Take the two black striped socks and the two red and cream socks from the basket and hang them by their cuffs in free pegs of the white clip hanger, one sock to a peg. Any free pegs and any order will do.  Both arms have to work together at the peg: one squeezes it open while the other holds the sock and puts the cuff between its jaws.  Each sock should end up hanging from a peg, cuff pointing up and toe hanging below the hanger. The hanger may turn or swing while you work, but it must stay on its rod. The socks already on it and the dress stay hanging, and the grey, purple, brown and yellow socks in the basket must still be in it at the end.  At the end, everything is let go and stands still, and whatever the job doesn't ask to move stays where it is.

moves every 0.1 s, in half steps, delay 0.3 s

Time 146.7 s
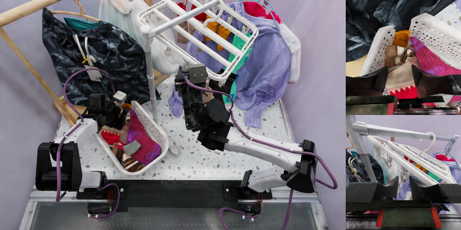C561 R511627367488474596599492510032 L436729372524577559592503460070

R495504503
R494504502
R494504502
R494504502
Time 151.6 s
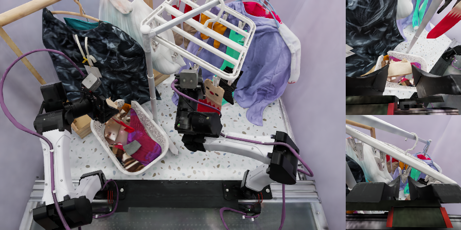C561 R518629366514469594596481479022 L446670357567538563572485432069

R492490498 L511488484503506493490
R493490497 L511492484502506496490
R493488497 L508494487
R493488497 L507496488
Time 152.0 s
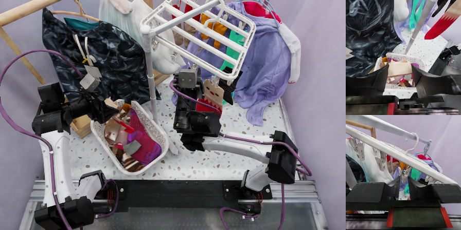C561 R517629367514470594596481479022 L446668356570535562570484431069

R493490497 L505498490
R497496499 L505498490
L503498491
L503498493
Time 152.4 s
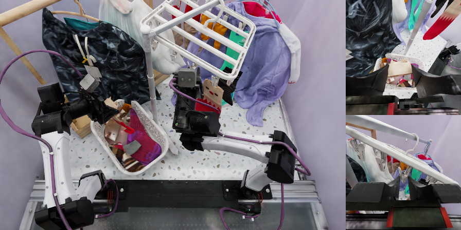C561 R516628366515470594596483479022 L447668356571535562569484430069

L502500496
hold
hold
hold
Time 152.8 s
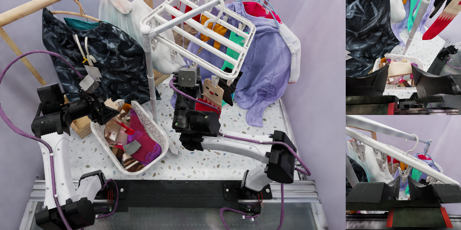C561 R516628366515470594596483479022 L447667355571534561569484429069

hold
hold
hold
hold
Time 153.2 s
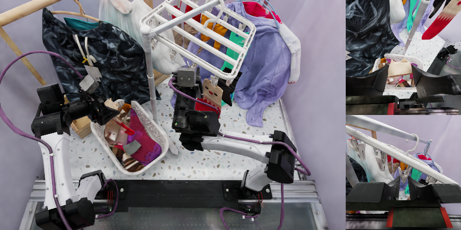C561 R516628366514470594596482480022 L447667355571534561569484429069

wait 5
R503500498500498500490 L530494495505508490490
R506500498500496500490 L558486491513516480490
R506500498 L557486492514516481490
R511498498500492500490 L571474492518520476490
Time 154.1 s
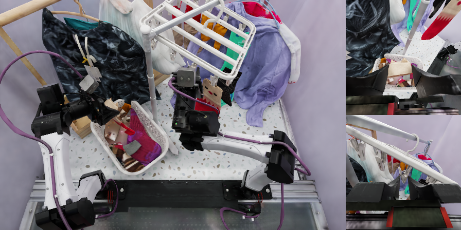C561 R516628366514470594596481480022 L448667354572533561568483428069

R513498494501490502490 L573466498522520471490
R515498493501492502490 L560476501517516475490
R513498494504490502490 L568468499519518474490
R511500495503490501490 L570456502524518470490
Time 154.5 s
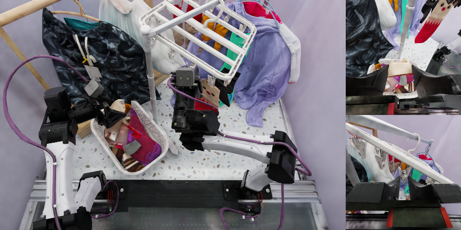C561 R516628366512472595596481482022 L459666351581520554558482420069

R508502497503490498490 L560468504520514475490
R508500497503490498490 L564466504521514474490
R508500497504488500490 L563456509525510472490
R508502497504490500490 L553464511523506476490
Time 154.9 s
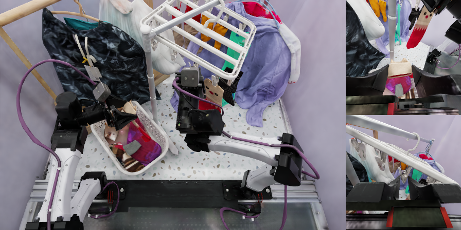C561 R517628366510473596597482484022 L470664348590507543544481412069

R508502497504492500490 L560464509522508471490
R504500500504494500490 L563458512524506468490
R503502501504494500490 L550466515518502472490
R504502500504496500490 L560462511521506470490
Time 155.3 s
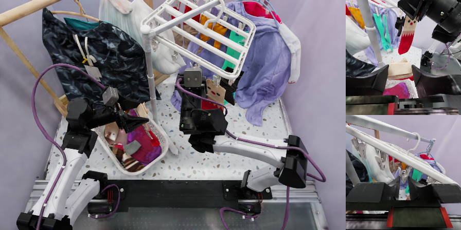C561 R518628365508473596597482487022 L479660346594495534533486407069

R504502500504496500490 L563456512523504466490
R505500497 L550456511523500469490
R503496498 L559458514527502468490
R502496499 L558450527533496467490
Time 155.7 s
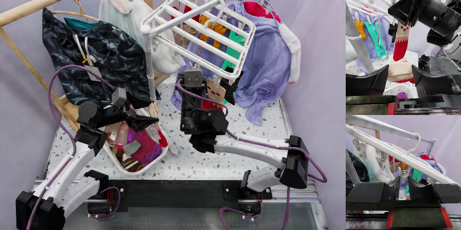C561 R518629366507472596597481487022 L489659346596483524522489403069

R502496499 L549454528531494470490
L553448535536492472490
L550426544550486470490
L536424541545484473490
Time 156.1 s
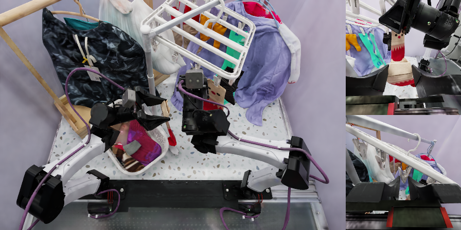C561 R518628365506471596598481489022 L501660347595473513513496401069

L539436542541484476490
L532442539540484477490
L537440543540484477490
L528454536529486482490
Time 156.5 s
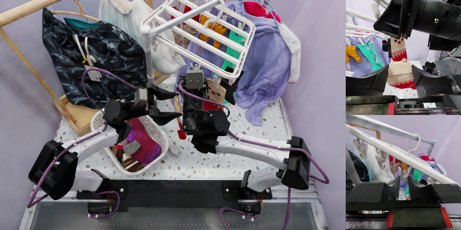C561 R518628365505471595598481489022 L508655351593465508513513402069

L520458530524484482490
L517456527522486483490
L520458527522486483490
L518466529516486485490
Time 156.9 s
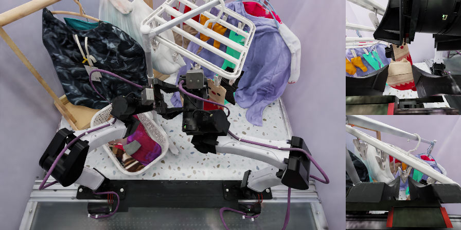C561 R518628365506471595598482489022 L513652355592460503515526404069

L515470526515488486490
L514468525512488485490
L515468526512488485490
L515470524512488485490
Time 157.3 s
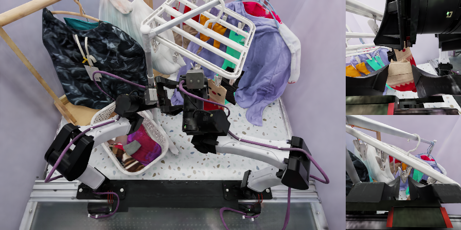C561 R518628365506471595598482489022 L516650357591458501516533407069

L511472521508488487490
L506474517506490487490
L503476515502490489490
L501478516501490487490
